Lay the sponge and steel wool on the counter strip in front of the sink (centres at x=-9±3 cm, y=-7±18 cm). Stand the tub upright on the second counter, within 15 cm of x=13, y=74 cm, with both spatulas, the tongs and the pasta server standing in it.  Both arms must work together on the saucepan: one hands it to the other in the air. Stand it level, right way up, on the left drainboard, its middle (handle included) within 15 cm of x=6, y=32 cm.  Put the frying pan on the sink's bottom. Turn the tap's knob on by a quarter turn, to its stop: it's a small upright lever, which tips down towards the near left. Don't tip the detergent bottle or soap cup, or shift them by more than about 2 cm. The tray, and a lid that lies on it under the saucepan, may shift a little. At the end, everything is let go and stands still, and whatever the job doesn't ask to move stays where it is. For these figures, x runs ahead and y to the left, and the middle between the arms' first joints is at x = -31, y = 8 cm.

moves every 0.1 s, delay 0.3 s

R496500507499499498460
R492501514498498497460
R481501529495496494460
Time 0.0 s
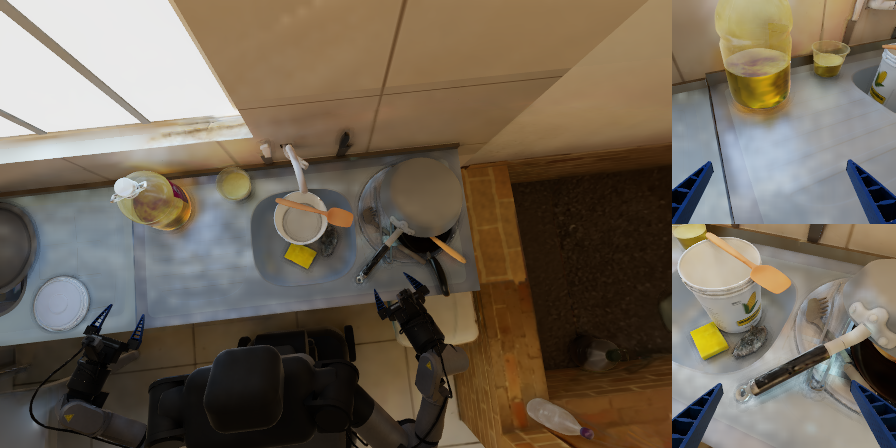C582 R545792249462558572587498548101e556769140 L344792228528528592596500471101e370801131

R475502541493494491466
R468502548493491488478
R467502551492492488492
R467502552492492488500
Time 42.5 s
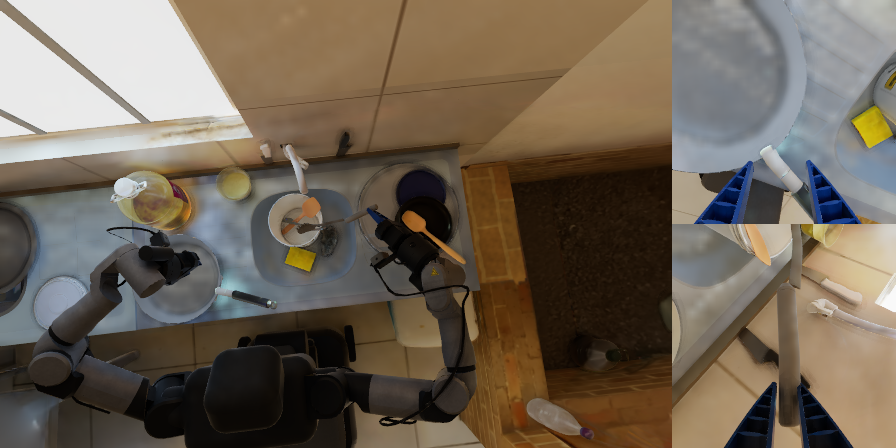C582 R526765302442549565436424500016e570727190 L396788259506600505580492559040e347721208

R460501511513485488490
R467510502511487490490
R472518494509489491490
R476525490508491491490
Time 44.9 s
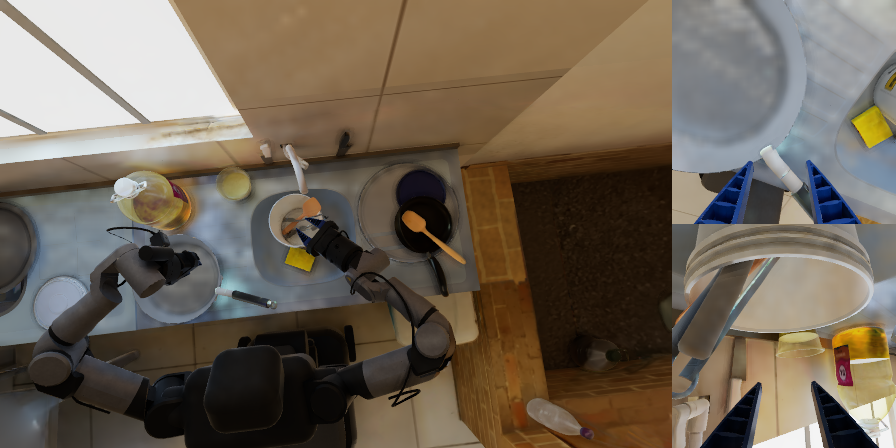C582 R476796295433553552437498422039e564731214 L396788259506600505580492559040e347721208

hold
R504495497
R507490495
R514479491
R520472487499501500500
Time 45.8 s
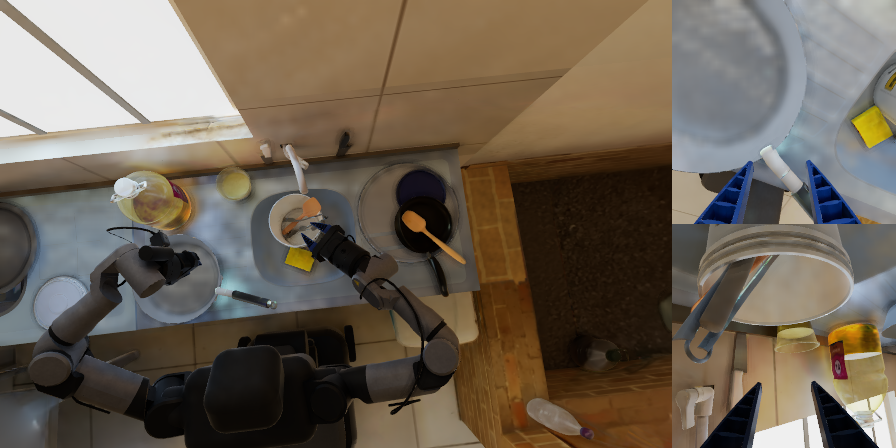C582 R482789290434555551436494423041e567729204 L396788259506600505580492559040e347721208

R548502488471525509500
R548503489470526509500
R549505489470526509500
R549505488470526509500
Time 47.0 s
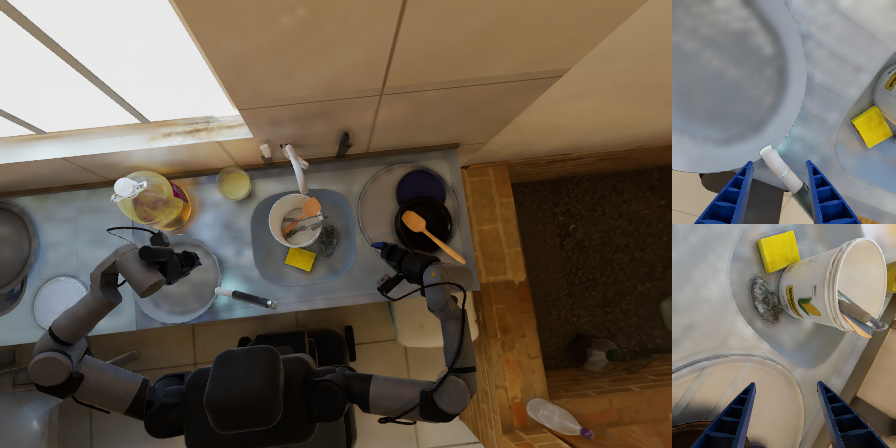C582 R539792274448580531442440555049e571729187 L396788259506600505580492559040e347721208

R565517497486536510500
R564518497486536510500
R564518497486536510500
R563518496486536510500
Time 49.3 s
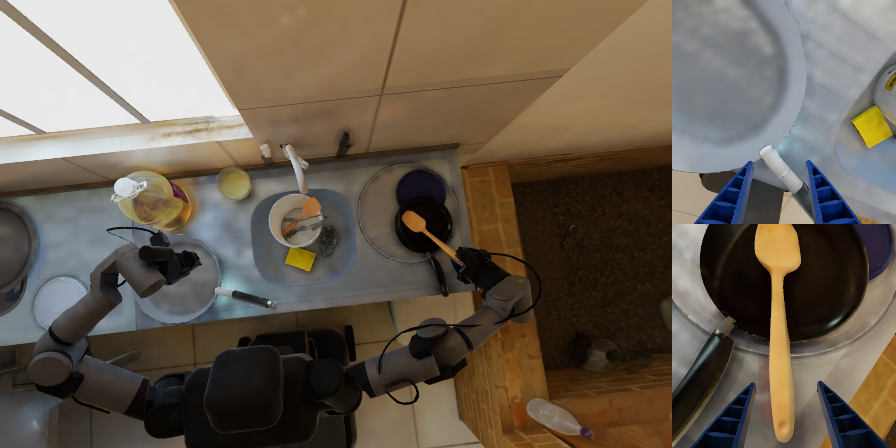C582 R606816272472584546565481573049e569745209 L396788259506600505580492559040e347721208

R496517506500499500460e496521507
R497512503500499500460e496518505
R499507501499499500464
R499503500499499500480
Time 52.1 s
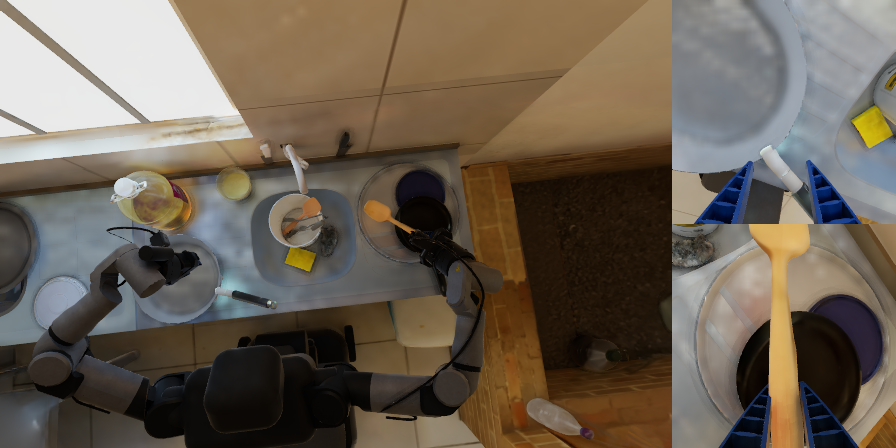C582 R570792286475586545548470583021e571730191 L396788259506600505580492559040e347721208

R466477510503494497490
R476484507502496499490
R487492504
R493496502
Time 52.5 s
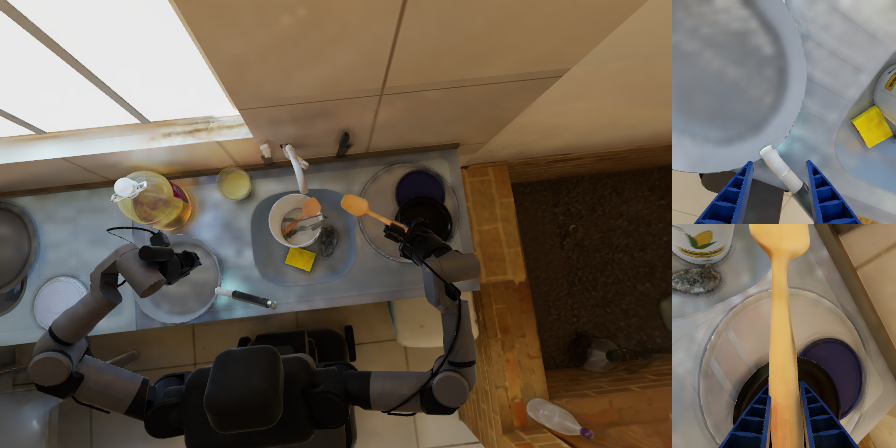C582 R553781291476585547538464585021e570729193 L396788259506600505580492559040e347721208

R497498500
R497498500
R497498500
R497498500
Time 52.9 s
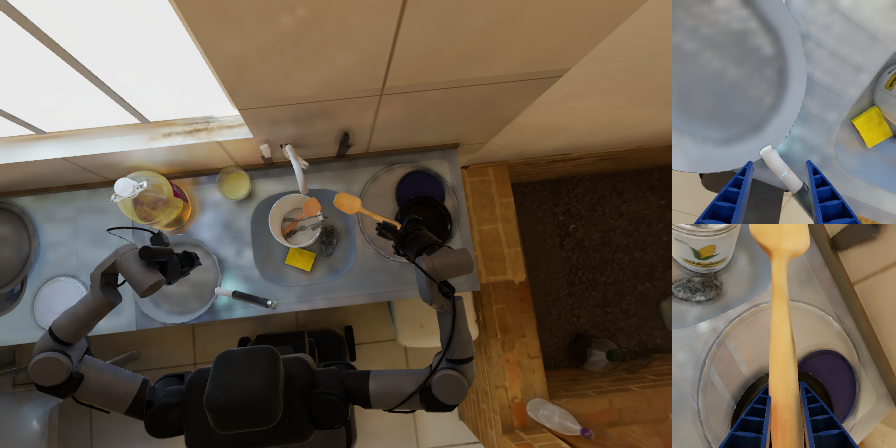C582 R549778292476585547536463586021e570728195 L396788259506600505580492559040e347721208

R498499500
hold
hold
hold
hold
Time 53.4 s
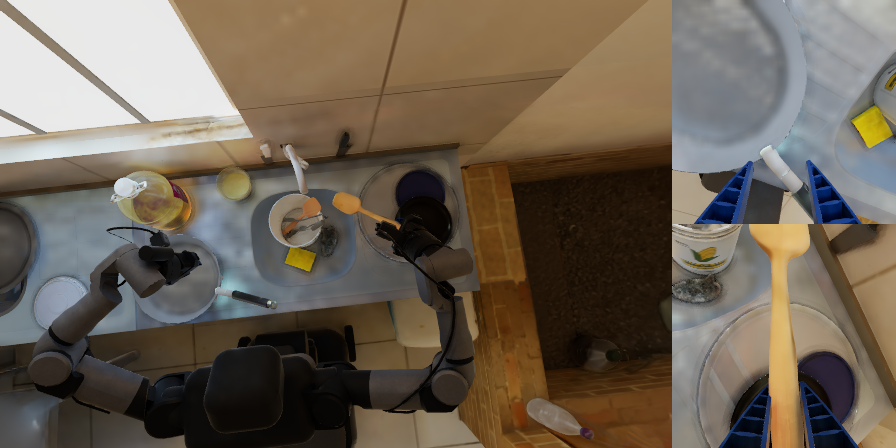C582 R549778293476585547536462586021e570728195 L396788259506600505580492559040e347721208

R493497501502495497490
R486495503504490495490
R473489506508483490490
R463485508511477486490
R456483509512473485490
R456484510512472485490
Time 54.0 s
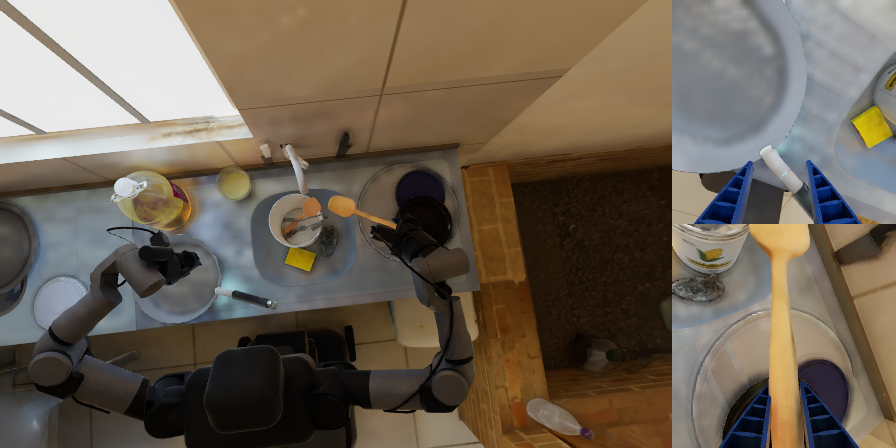C582 R545777293476584548525457587021e570728195 L396788259506600505580492559040e347721208

R455487511511473485490
R455490512511474485490
R454494513511474486490
R454496513511475486490
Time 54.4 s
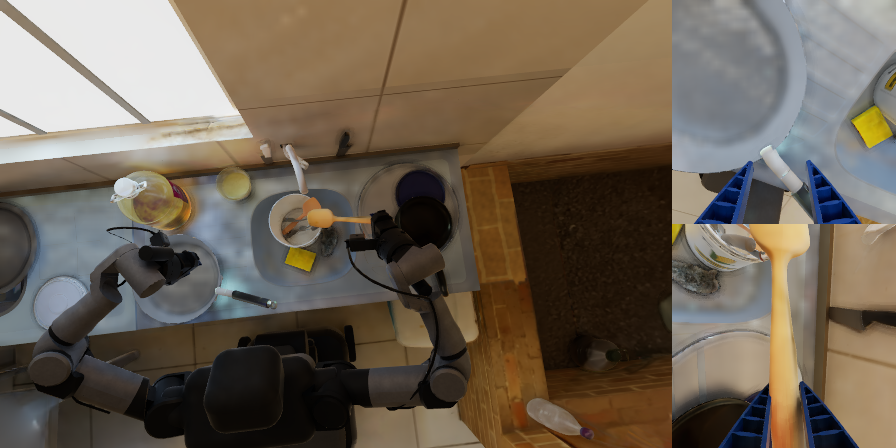C582 R528771297474581552481443580021e568726199 L396788259506600505580492559040e347721208

R455496513511475486490
R454496513511475486490
R456499513510477486490
R458501511510478487490
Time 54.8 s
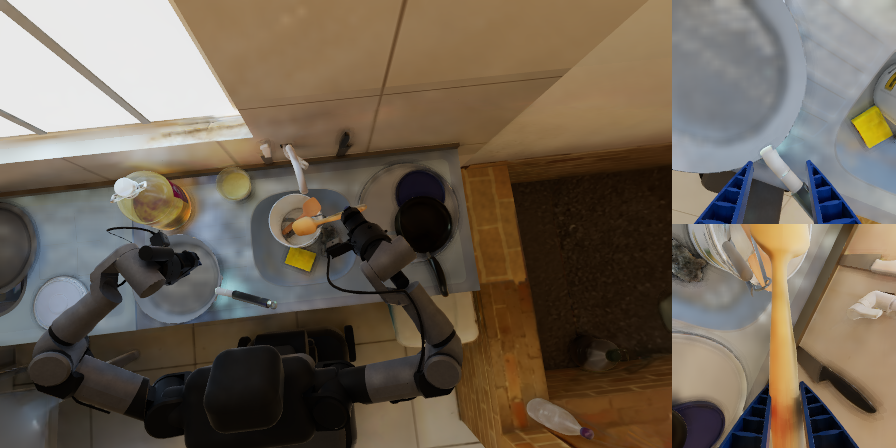C582 R510769302471578555443440556021e564724207 L396788259506600505580492559040e347721208

R468510505508484489490
R478520499507490491490
R484530493505493492490
R487534490505495493490
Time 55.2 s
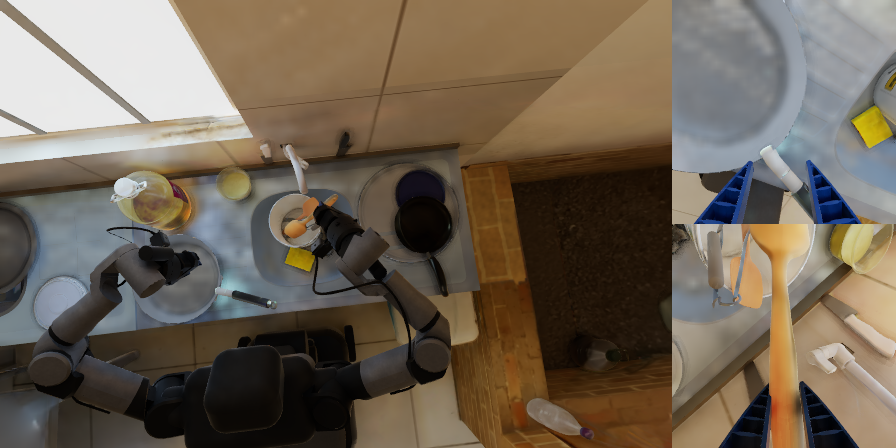C582 R494769307468576557419447524021e559722215 L396788259506600505580492559040e347721208

R488535490505496493490
R488535489504496493490
R488535489504496493490
R488535489505496493490
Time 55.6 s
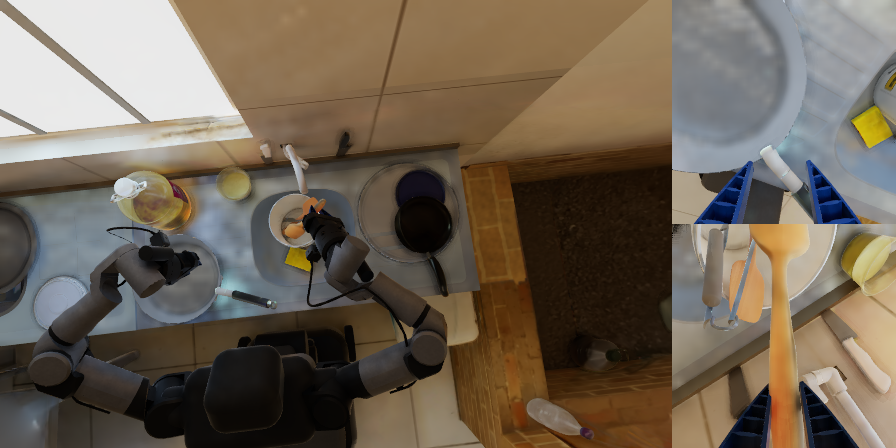C582 R487779305471573561412454512021e558723218 L396788259506600505580492559040e347721208

R488535489505496493490
R488536489504496493490
R489535489504496493490
R489535489504496493490
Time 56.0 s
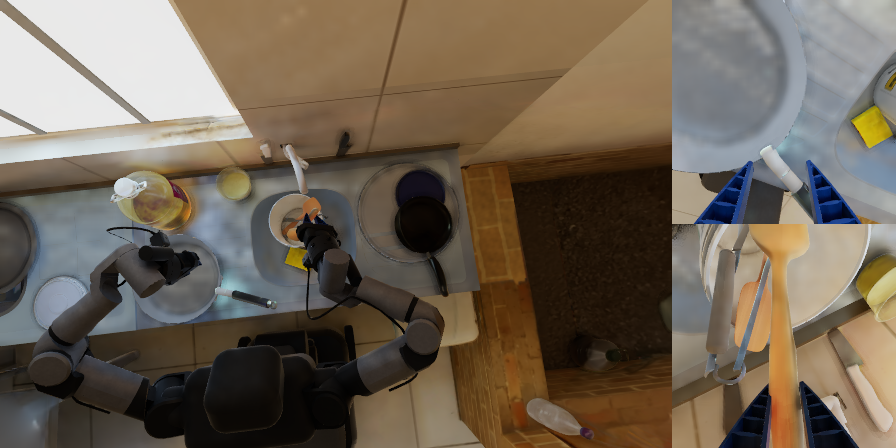C582 R483792302474570566408462505021e556725222 L396788259506600505580492559040e347721208

R491527491502497495526
R493520492501498496526
R497509497501499498521
R498506497
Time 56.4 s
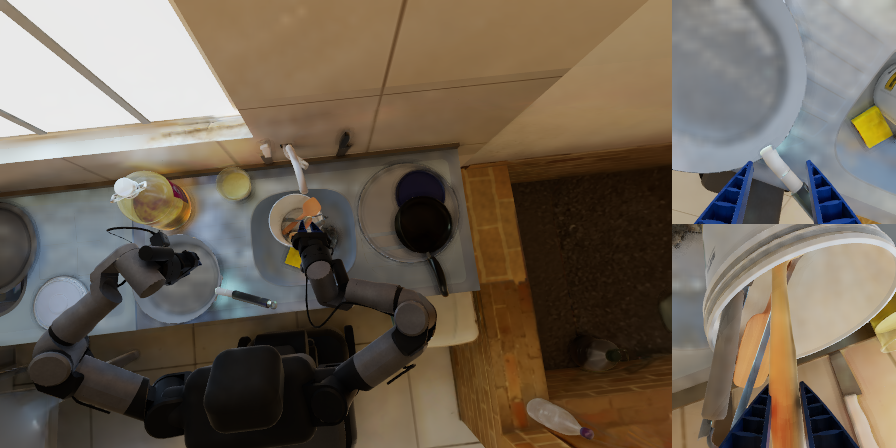C582 R479804298478568570404471498023e552729229 L396788259507600505580492559040e347721208

R500501500
hold
hold
hold
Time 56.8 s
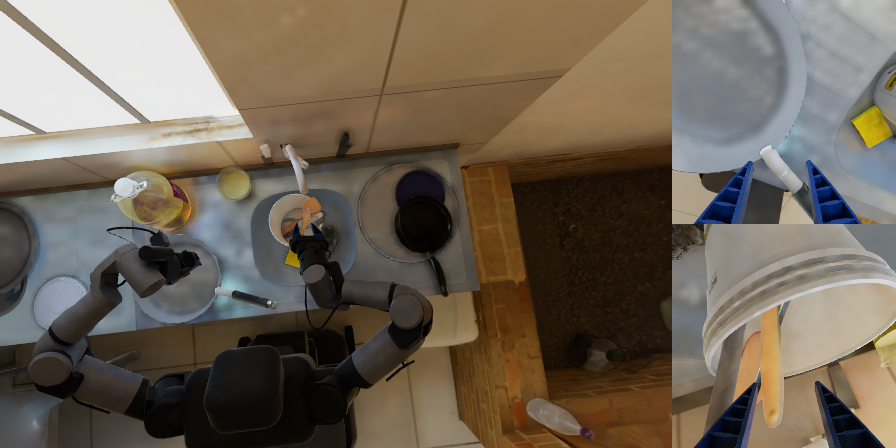C582 R477807297478568570404473496045e550731232 L396788259507600505580492559040e347721208

hold
hold
hold
hold
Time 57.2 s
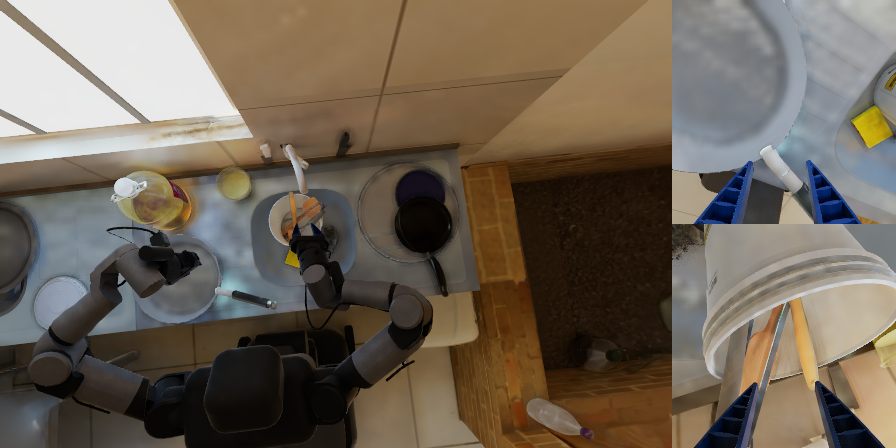C582 R477807297478568570404473496045e550731232 L396788259507600505580492559040e347721208

hold
R501496497 L506500507501502502500
R502490494 L511499513502503503500
R504478488 L523498527504507506500
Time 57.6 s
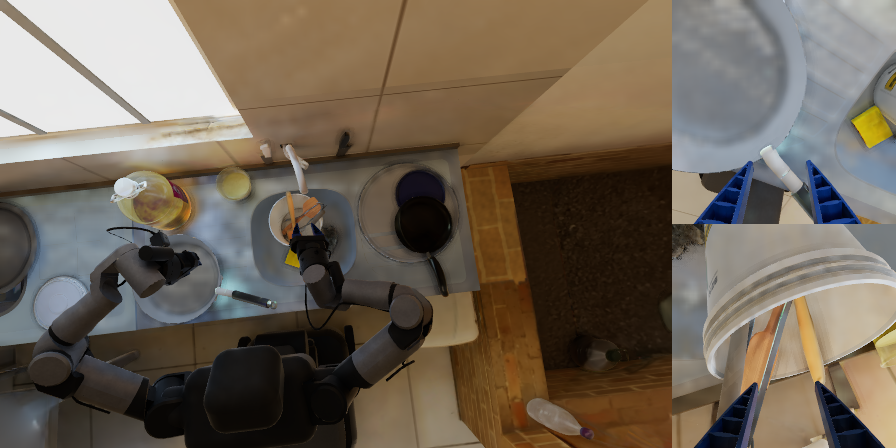C582 R477807297478568570404473496045e550731231 L396788259507600505580492559040e348720209

R504469484 L531498538506509509500
R510464484500504503500 L541503540507511508500
R517464485499508506500 L543507538506510506500e544512535
R528467490496515510500 L546517531505509502500e537520530
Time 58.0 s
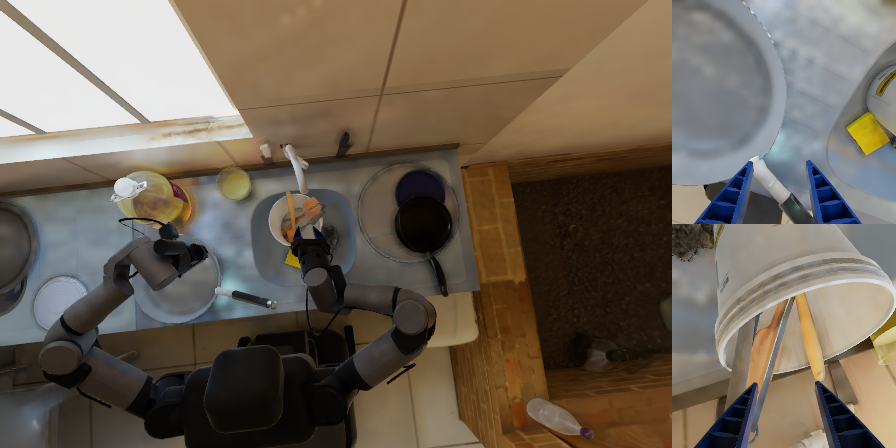C582 R479803293479569569404474497045e553729228 L402788267501600509584495553040e355720216

R537471494494521513500 L550525525504508497500
R543473497493525515500 L550531521504506495500
R545474498492526516500 L550532520504506494500
R543476499493525515500 L546532518503506495500
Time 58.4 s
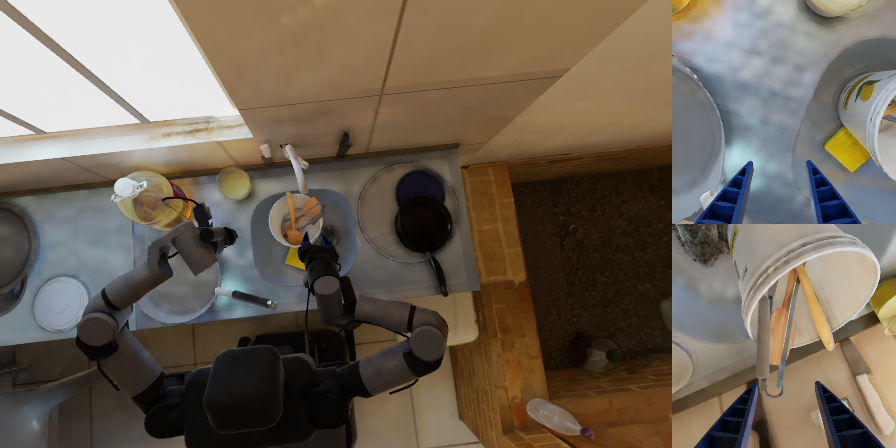C582 R489791287483571568408465515045e560725216 L420792282497598518591496541040e372724229

R540477500494523514500 L543530518503505495500e527528514
R529483500496517510500 L532522513502503496500e520524510
R520487501498511507500 L523515507501502497500
R508493499499505503500 L511506504
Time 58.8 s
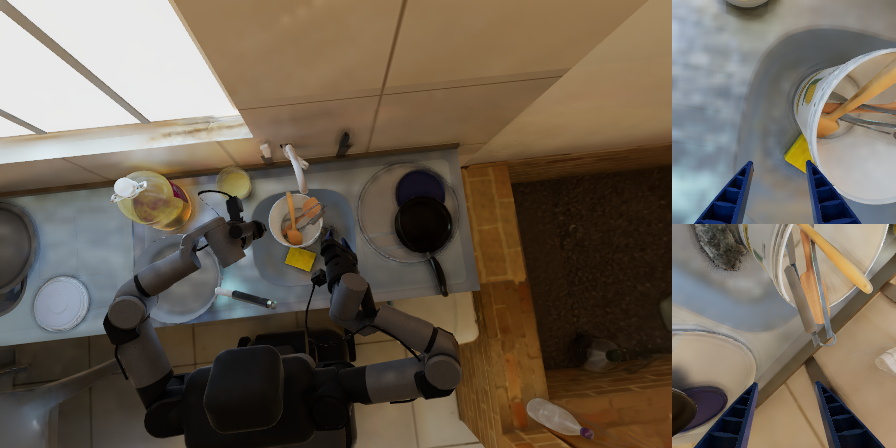C582 R507783285492577563429451550045e566725204 L440804291506597524594486532040e382732236

R503495500 L504502501
R499498500
R498499500
R498499500
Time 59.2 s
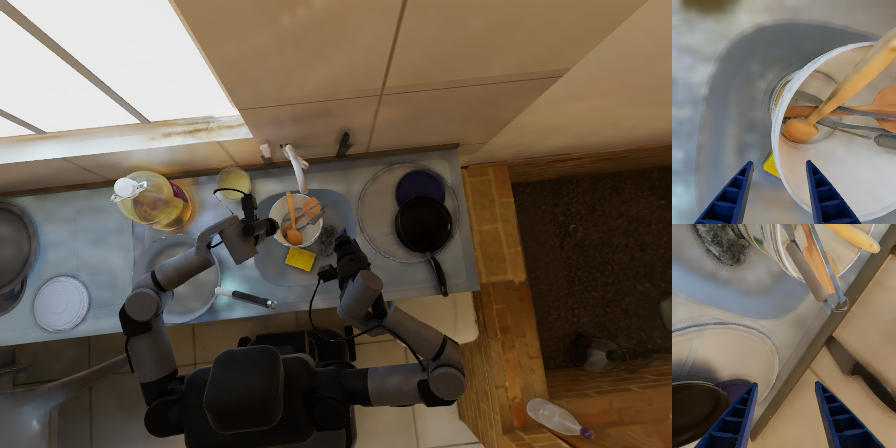C582 R514780285494579561440448561045e568726200 L448809293510596525594483530040e388738238

R498499500
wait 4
L501505499500499500500
L502509498500497500500
L503517498500496500500
L505522499500495500500
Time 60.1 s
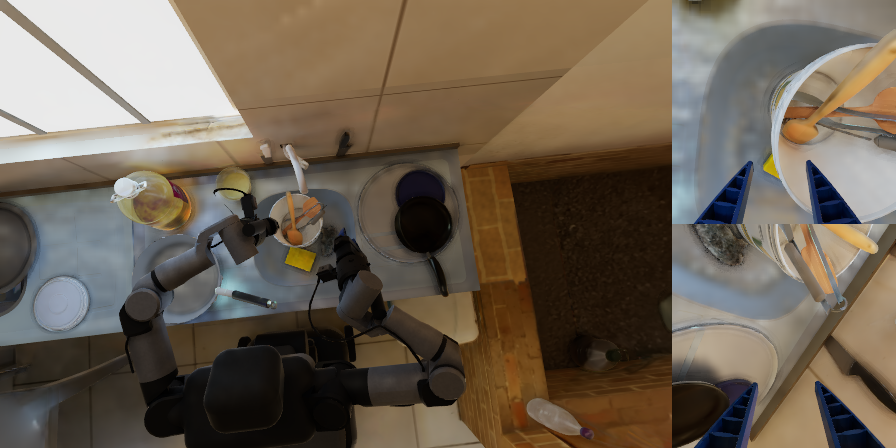C582 R513779285494579561440448561045e568725200 L448809294510596525594482530040e388738238

L504526501500497501500
L503527504
L501525506
L500523505
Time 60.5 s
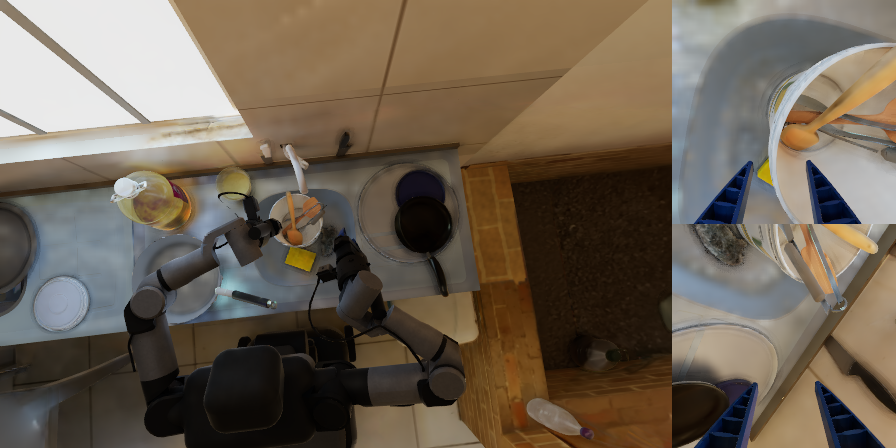C582 R513779285494579561440448561045e568725200 L450816294508596526592482535040e390741239

L500516503500499500460
L500511502500499500460
L501505501500500500475e501508500
L501502500500500500489e500507500
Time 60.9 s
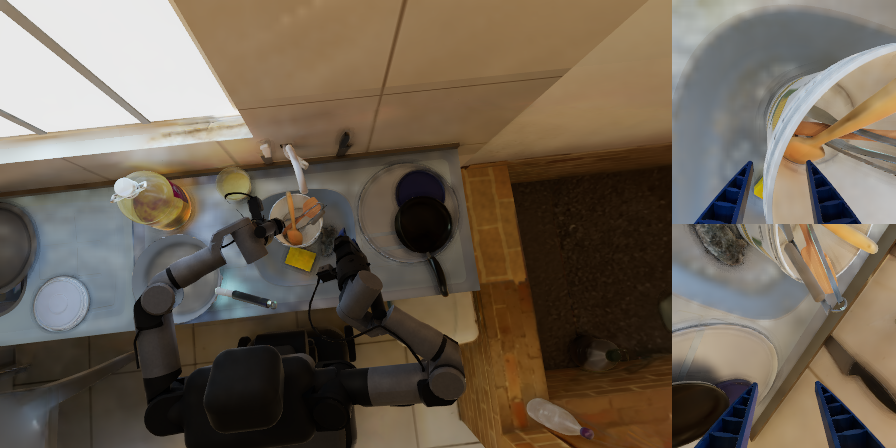C582 R513779285494579561440448561045e568725200 L450825296508596527592483536033e392746240

L500502499499500499489
L500502499499500499489
L500502499
L501502499
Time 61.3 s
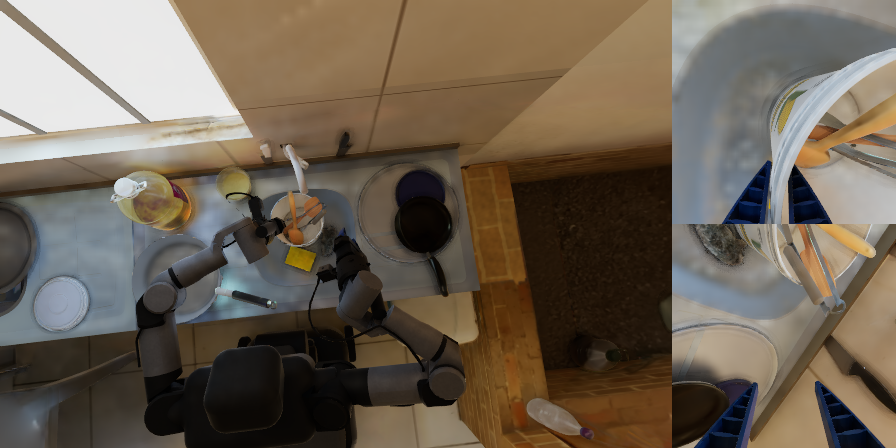C582 R513779285494579561440448561045e568725200 L450827296507596527592483536012e393748240

L501502499
L500502499
L500502499
L500496499
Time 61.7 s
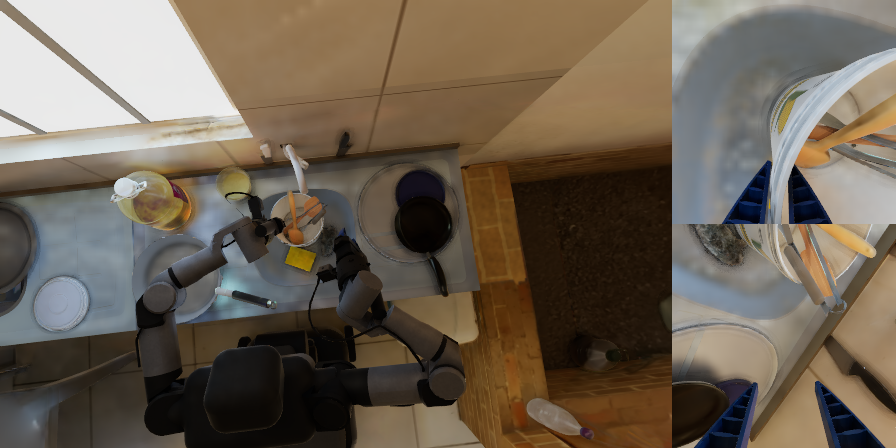C582 R513779285494579561440448561045e568725200 L450827297508596527592483536012e392748240

L500490500
L498478497
L498466496
L495458491501498499490
L491456486
L488454484501498499490
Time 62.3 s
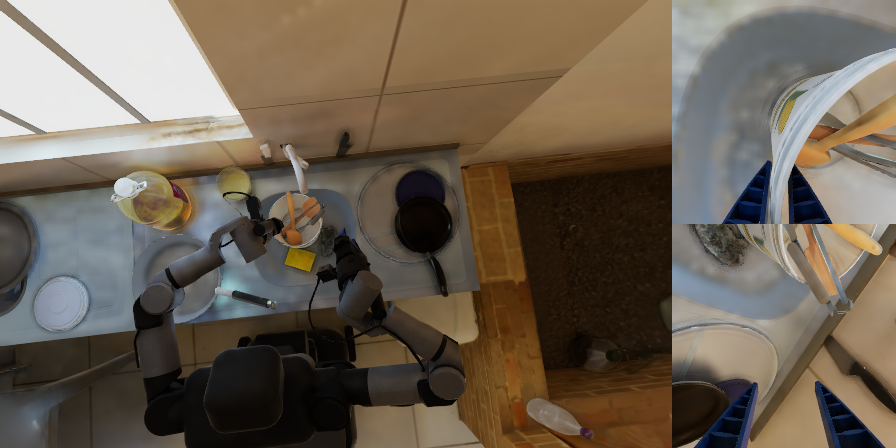C582 R513779285494579561440448561045e568725200 L449822295507596525592484536012e391746239

L487454483e478483492
R497503499498501502500 L485454482501498499490e478485491
R493506498496502504500 L484455482501498499490
R482517493489506511540 L475458480501497499490
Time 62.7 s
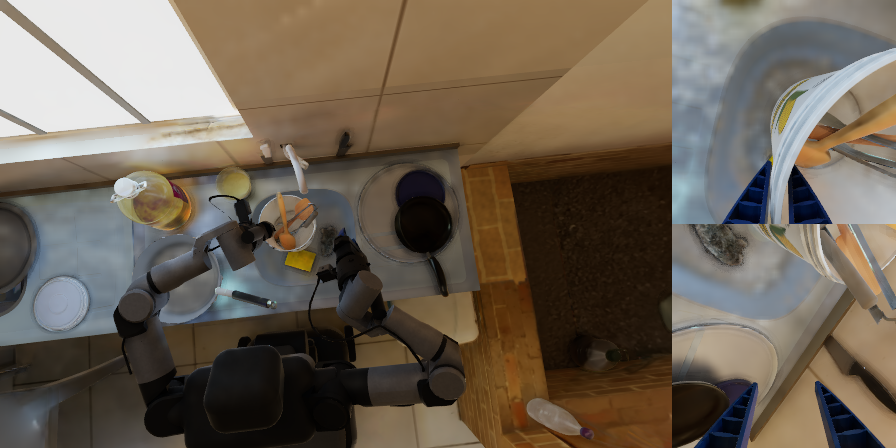C582 R513779285494579561440448561045e568725200 L444806289506597525591484539012e383737237

R472526488484510517540 L468461478502497499490
R464535485479512521540 L458465475502496499490
R460541484476513523521 L453466473501496499490
R464547485477515521509 L450467473501495499490
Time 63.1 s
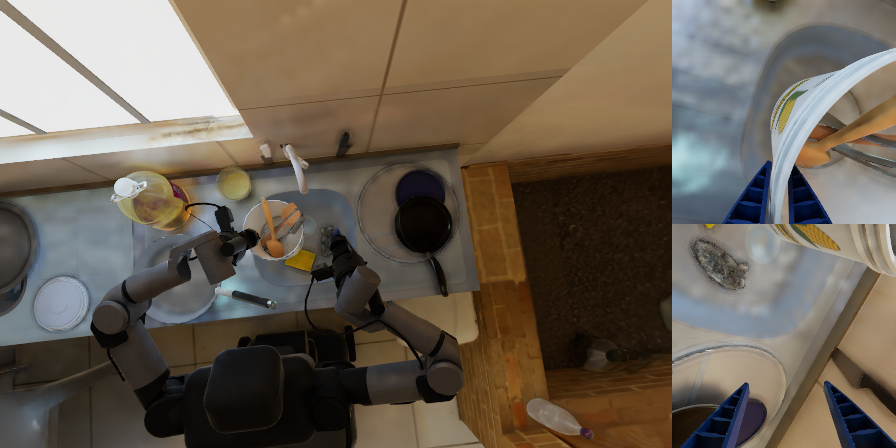C582 R507783283488583554451448570069e566725204 L434790280505597526589484542012e373730232

R470551486479517518500 L450468473501495499490
R477557487480517514500 L450469473501495500490
R482561488481517510500 L450469474501495500490
R484563488481517508500 L448473474501494499490
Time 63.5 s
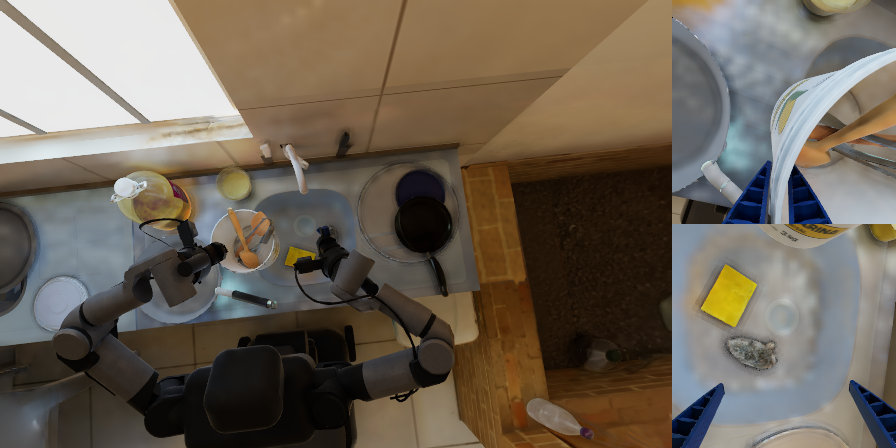C582 R491799277468589532482462591099e562725213 L414777269504596526586483548012e356724220

R484562489482517508500 L446476475502492499490
R486559489483516508500 L443484476501490500490
R487557489484515507500 L442489477501489500490
R492542492488512505500 L440492478501488499490
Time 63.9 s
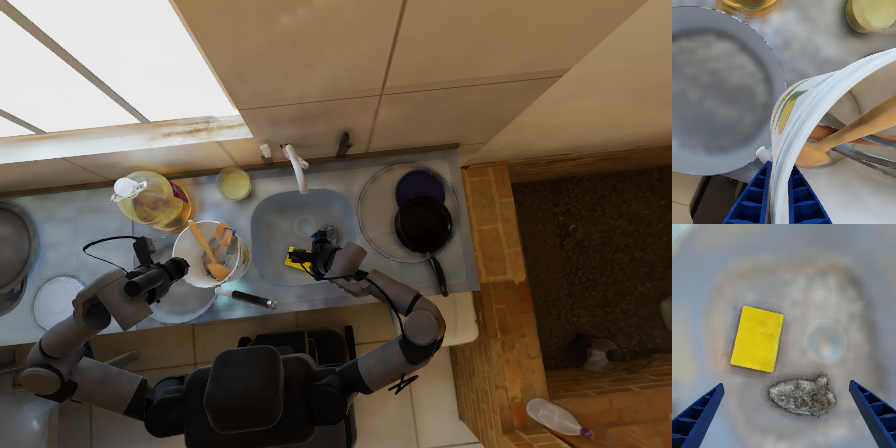C582 R482822274459590518511486598099e557731224 L393767258502596526582484554012e343721203

R496529493492508503500 L440492478501488499490
R499514497496504501500 L439492478501488499490
R501507497 L439492477500488499490
R502502499 L439492477500487499490
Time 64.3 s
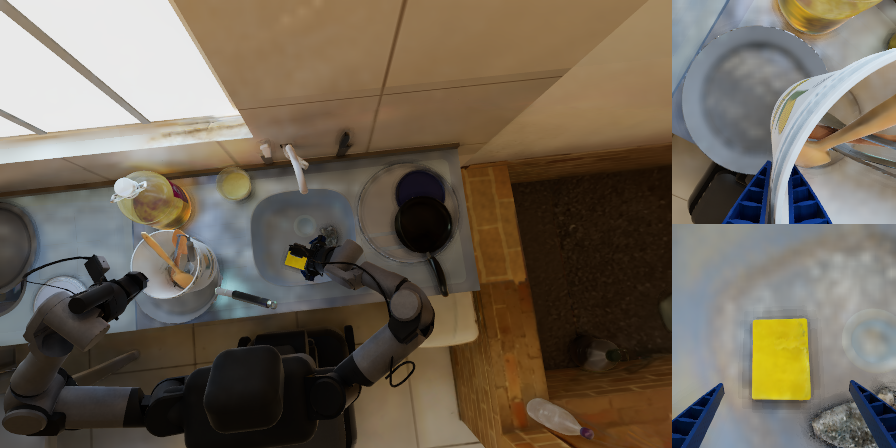C582 R476840271453588510529505595099e552739232 L368762248498596527573483566012e336722183

R502502499 L439493478501487500490
R502502499 L441496482501486500490
R502501499 L444500486500486500490
L450510499500486499490e505492492
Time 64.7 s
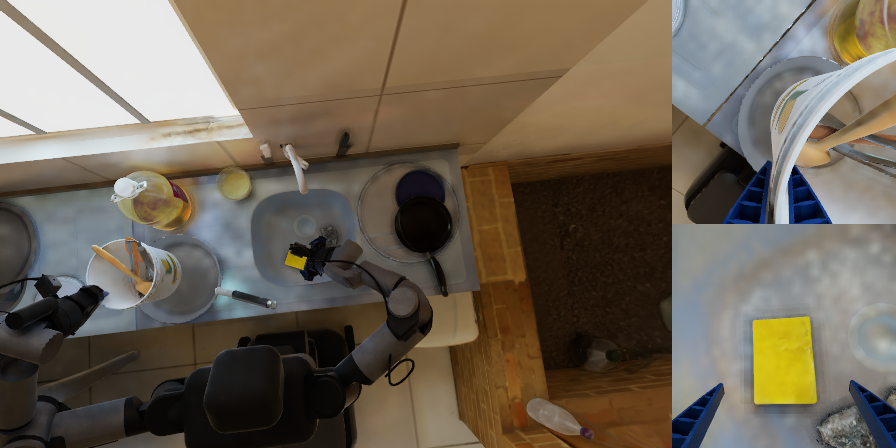C582 R476842270453588509531508595099e551741233 L343760239494596526562483577012e334722167

L455518509501486499490e503492501
L458525516500485500490
L459528519499485500490
L462528522500486500490
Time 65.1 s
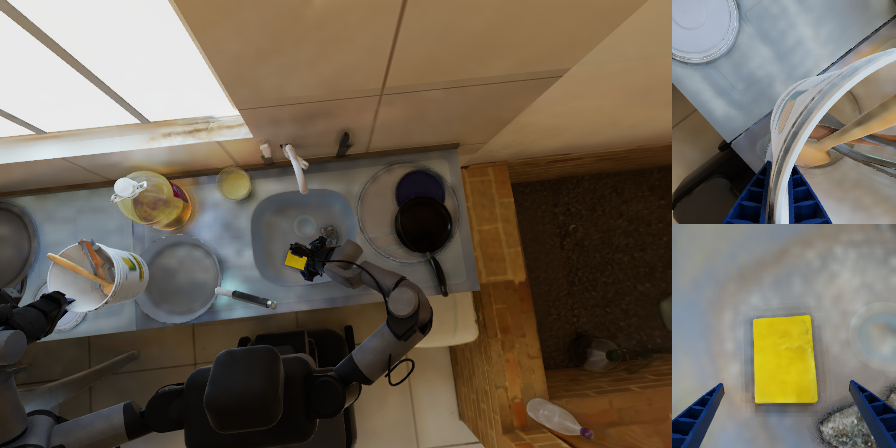C582 R476842270453588508531508595099e551741233 L321762236489596525546482587012e335722162

L461528521501485500490
L462528521501485500490
L462528522500486500490
L468526519500488499490
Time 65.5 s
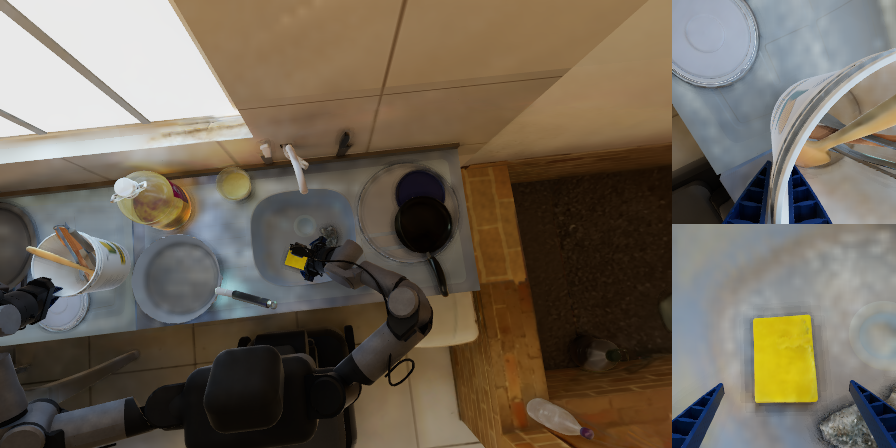C582 R476843270453588508531508595099e551741233 L304773244483596522527483595012e333724170

L473525516501490499490
L482522510501495500490
L489521505
L493519502
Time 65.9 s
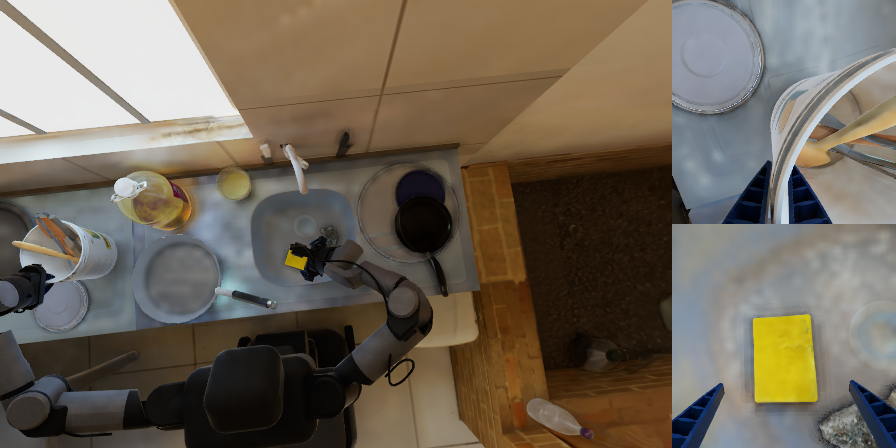C582 R476843270453588508532508595099e551741233 L290785252480596518509484598012e332729182

L495518502
L497513502
L498508502
L498502502
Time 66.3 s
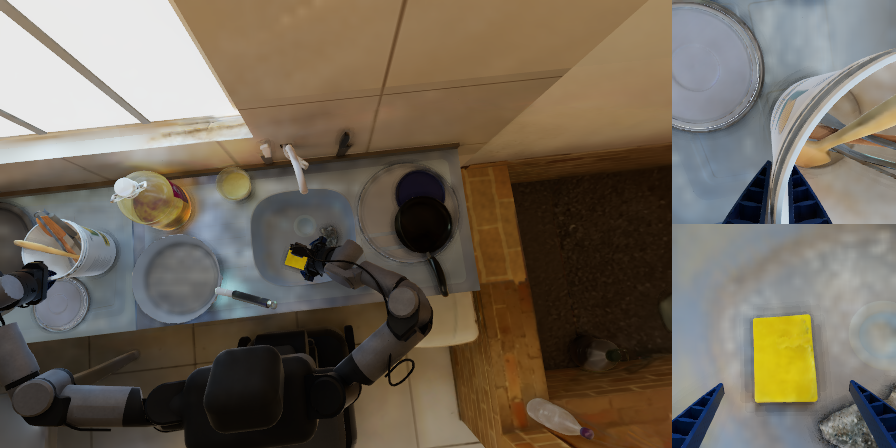C582 R476843270453588508532508595099e551741233 L285794253479596517506484598012e332732186

L499501501
hold
hold
R497507500500499501500 L501500501501499500524
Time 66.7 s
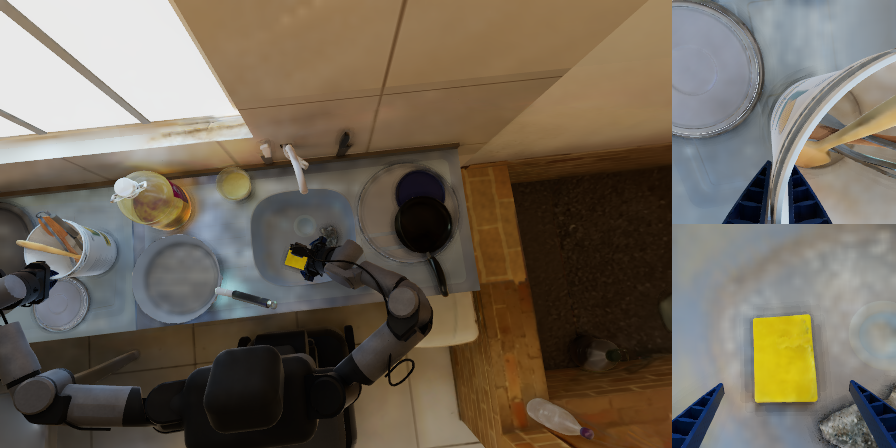C582 R476843270453588508532508595099e551741233 L284796253479596518506483598012e332733186

R495514500499499501500 L501500501501499500524
R490525500498498501500 L501500500500500500519
R487532500497497501500
R486533499 L501495499
R486531500 L502490498
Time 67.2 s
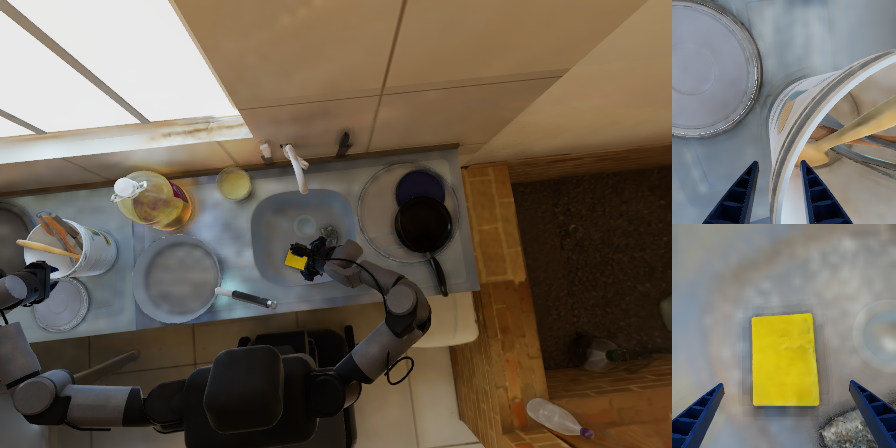C582 R475847270452588507530509595099e550743234 L284796254479596518506482598033e332733186

R489525500 L505479497
R492522499 L507470497
R495513500500500500460 L508465494501499500500
R497507499500499500460 L509465491
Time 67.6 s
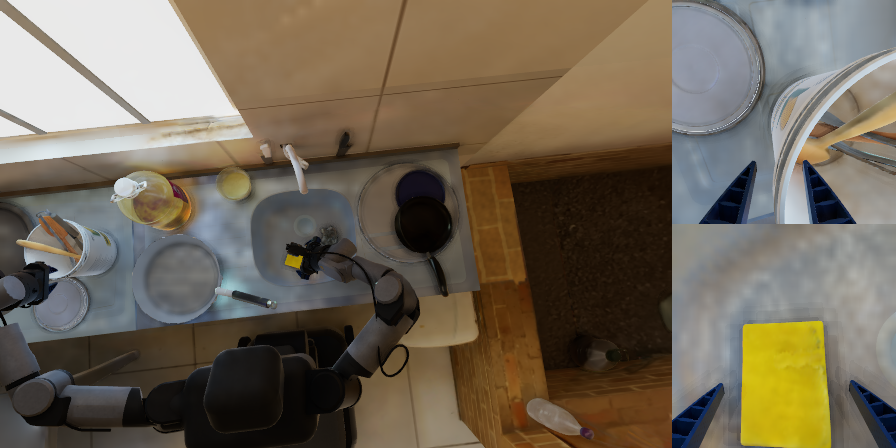C582 R470859271451587504528511595099e544752239 L285794253479596518506483598035e332732185

R499502500500499500460 L509468482
R498501499500500500460 L510471474
R498501498500500500460 L509475468
R499501498500499500460 L510478467
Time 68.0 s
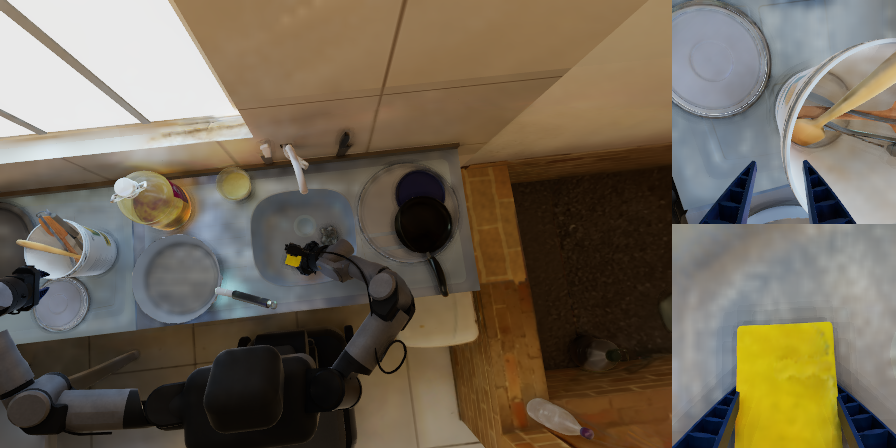C582 R469863271451587504528511595066e541755241 L288781249479596517505483598035e332728181

R499501499500500500460 L507484475
L505489483
L503495493
L501497498
